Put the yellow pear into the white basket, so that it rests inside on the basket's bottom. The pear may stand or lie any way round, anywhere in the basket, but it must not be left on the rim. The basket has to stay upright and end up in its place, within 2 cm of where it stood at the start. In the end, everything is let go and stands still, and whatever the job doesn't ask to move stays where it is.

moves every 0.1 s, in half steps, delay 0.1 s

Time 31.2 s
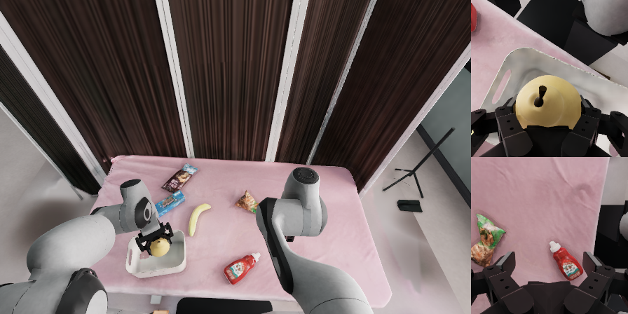C549 R550715348499600501498501400085e547631228 L427753341517593466414497449067e419622267

L476578497506506498490
L482588499504506498490
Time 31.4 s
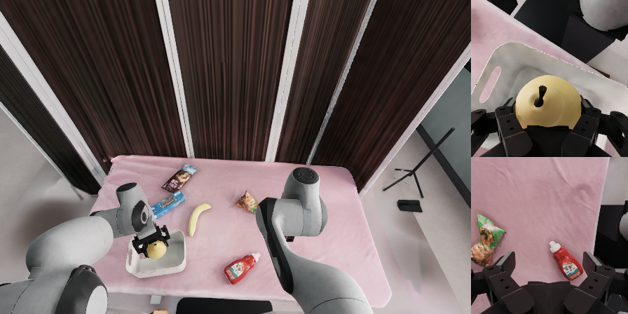C549 R550715348499600501498501400085e547631228 L424757340517593467413498450067e419622268

L488598501502506498490
L494604502502504496490
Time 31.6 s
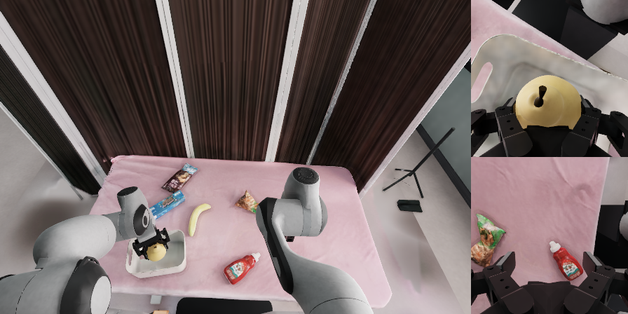C549 R550715348499600501498501400085e547631228 L423763340516593468413498451067e419622273

L498596504504504494490
L500588504502504496490
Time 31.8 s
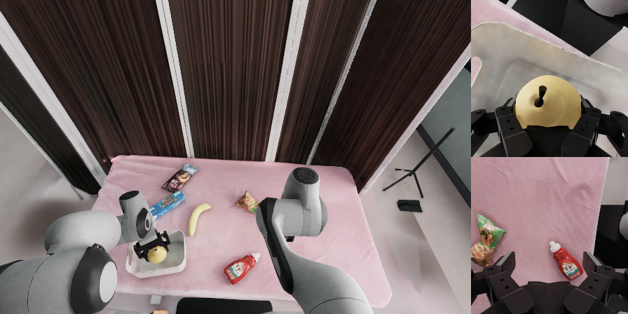C549 R550715348499600501498501400085e547631228 L422769339516593468413498451067e420623279

L500566506
L502548508
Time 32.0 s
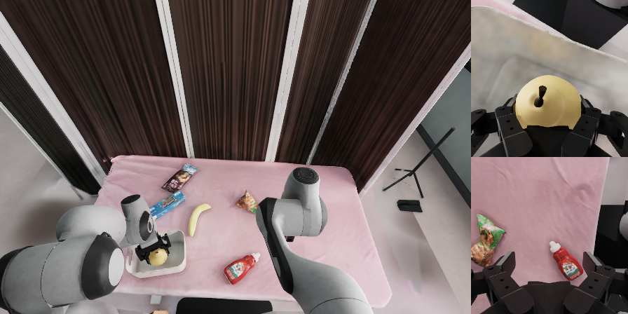C549 R550715348499600501498501400085e547631228 L422775339516593467413498451067e421624286

L503528512504502496490
L503516514506502496490
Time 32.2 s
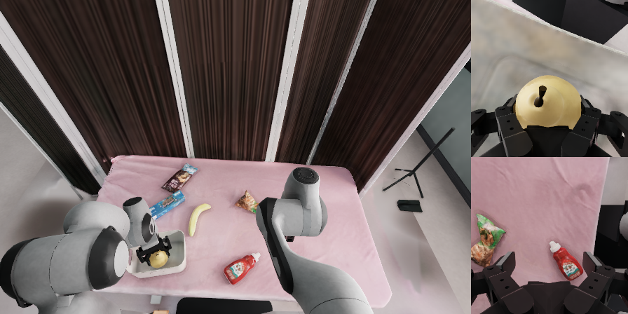C549 R550715348499600501498501400085e547631228 L422778338516593466413497452067e421625290

L503510514506502496490
L503508514506502496490
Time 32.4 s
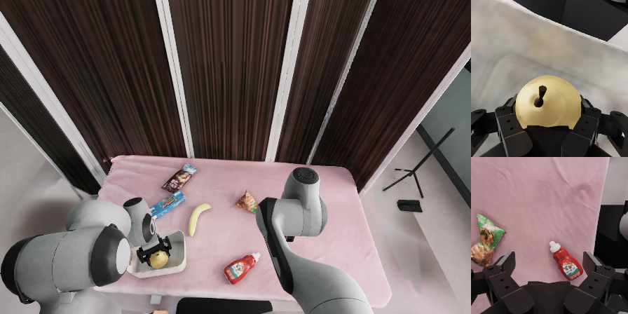C549 R550715348499600501498501400085e547631228 L422779338516593466413497451067e422625291

L503508512506502496490
L503508512506502496490
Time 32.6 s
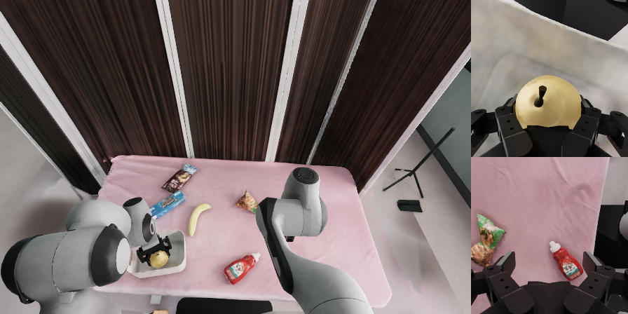C549 R550715348499600501498501400085e547631228 L422779339516593467413498451067e422625291

L502508508504502498518
L502506504502502500518
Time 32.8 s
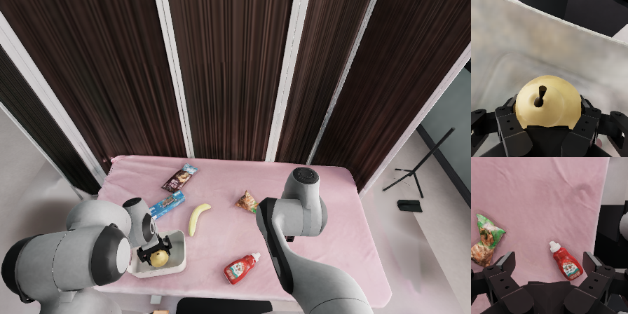C549 R550715348499600501498501400085e547631228 L422779340517593468412499452067e422625291

L502502502502502500518
L502500502500502500512
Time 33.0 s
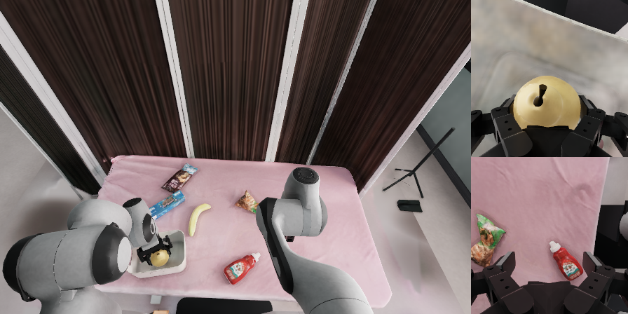C549 R550715348499600501498501400085e547631228 L422780340517593468412500452078e422626292

L500454502
L500410500
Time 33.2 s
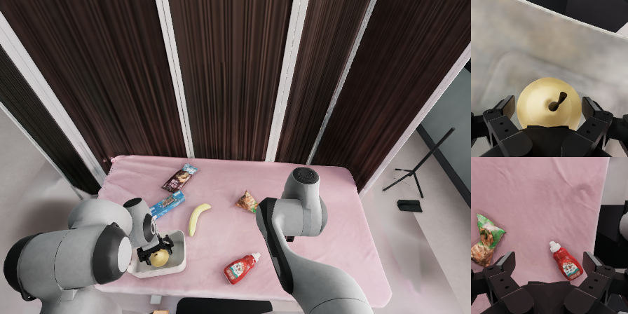C549 R550715348499600501498501400085e547631228 L422780340517593469412500453085e422626291

L500370496
L498340494
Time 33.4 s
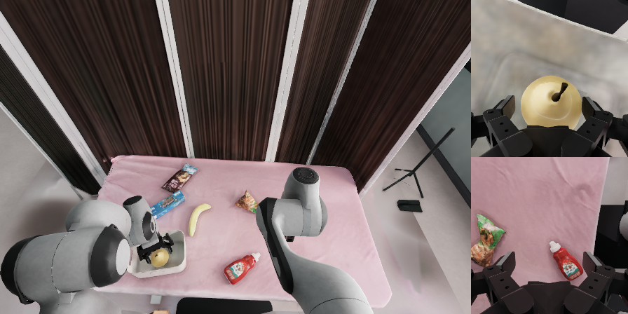C549 R550715348499600501498501400085e547631228 L423776341517593468411500454085e421625288

L493326488
L489324483502494504500
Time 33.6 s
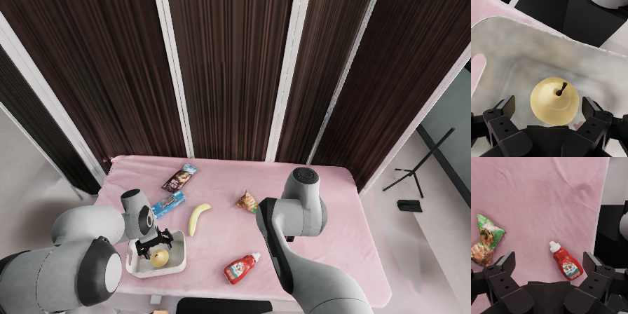C549 R550715348499600501498501400085e547631228 L424766343518593467411501455085e420623279

L487374479500494504500
L485422475500494506500
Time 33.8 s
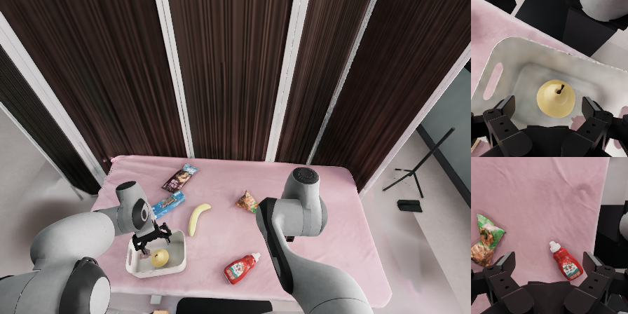C549 R550715348499600501498501400085e547631228 L424754343519593468411502455085e419622269

L485466473498494506500
L485488473494494506500
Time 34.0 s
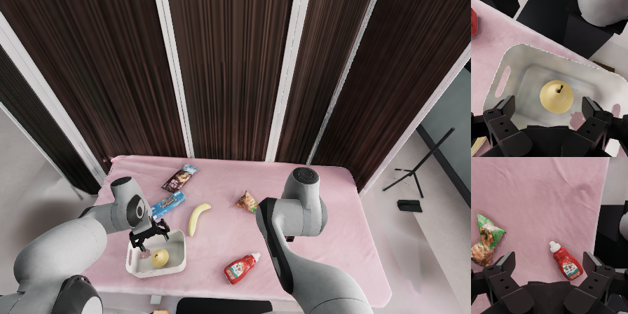C549 R550715348499600501498501400085e547631228 L424748344519594470411504454085e418622263

L485496473494496506500
L485496473494496506500
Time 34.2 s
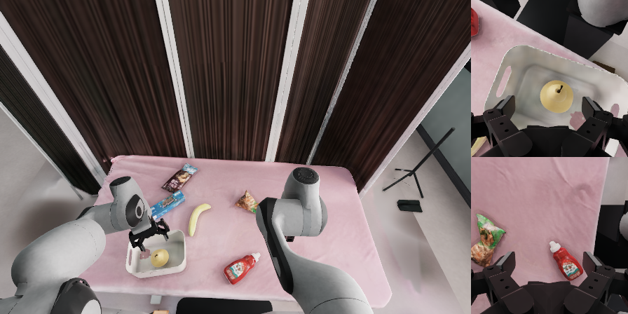C549 R550715348499600501498501400085e547631228 L424748343519594470411504454085e418622262

L487496479496496506500
L493494486
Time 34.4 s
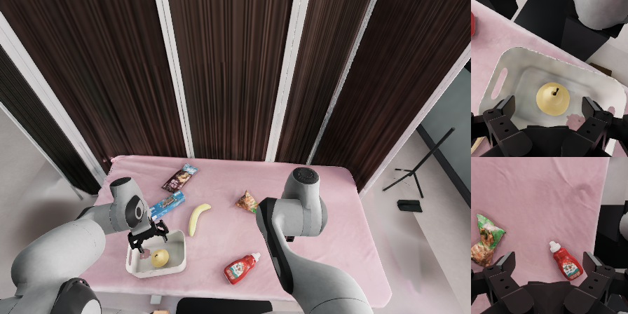C549 R550715348499600501498501400085e547631228 L423748341518593469412501453085e418622261

L498492492
L502494496
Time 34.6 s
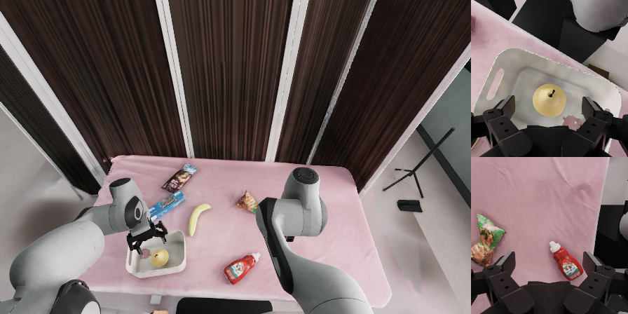C549 R550715348499600501498501400085e547631228 L422748340517593468412500453085e418622260

L502496500
hold
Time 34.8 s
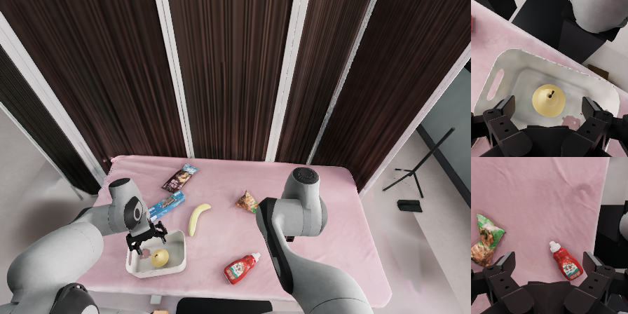C549 R550715348499600501498501400085e547631228 L422747340517593469412500452085e418622259

hold
hold
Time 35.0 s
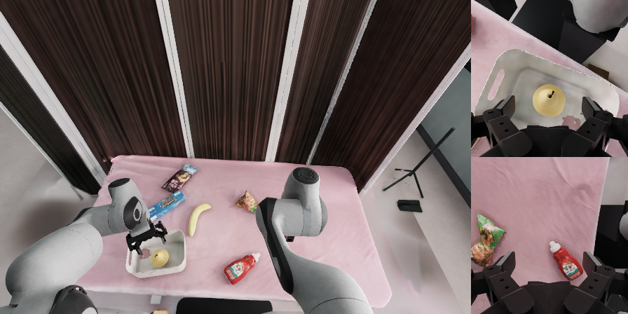C549 R550715348499600501498501400085e547631228 L422747340517593469412500452085e418623259

hold
hold
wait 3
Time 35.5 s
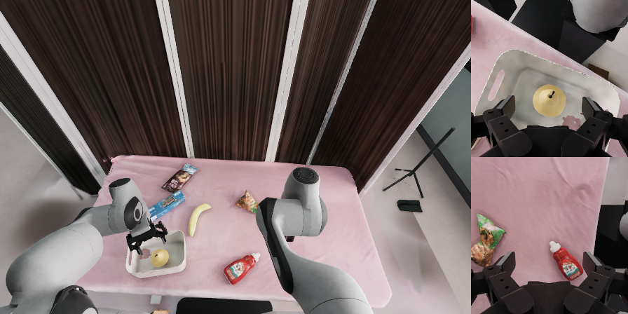C549 R550715348499600501498501400085e547631228 L422747340517593469412500452085e418623259

hold
hold
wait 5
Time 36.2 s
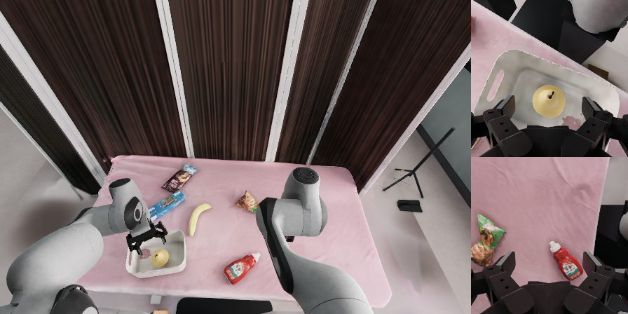C549 R550715348499600501498501400085e547631228 L422747340517593468412500452085e418622259

hold
hold
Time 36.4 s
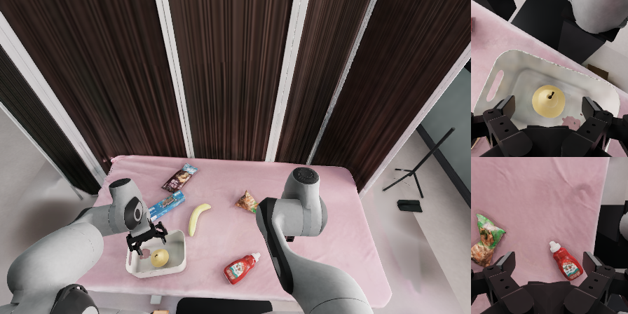C549 R550715348499600501498501400085e547631228 L422747340517593468412500452085e418622259

L500498504
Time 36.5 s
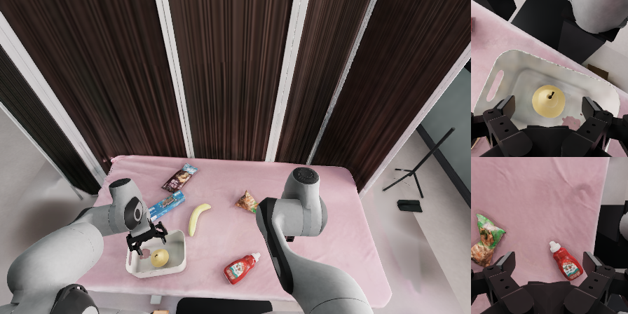C549 R550715348499600501498501400085e547631228 L422747340517593468412500452085e418622259

done
